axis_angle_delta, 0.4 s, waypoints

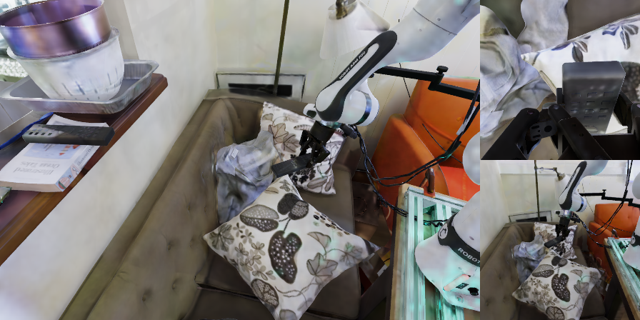R 414 -273 314, 22 23 -95, -73 68 0, 52. Camera 316 479 989, 32 -66 -68, -90 -44 0

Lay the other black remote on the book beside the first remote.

position: 12.4 6.3 10.9; rotation: -0.44 0.46 -0.78 7.3; gripper: 1.3
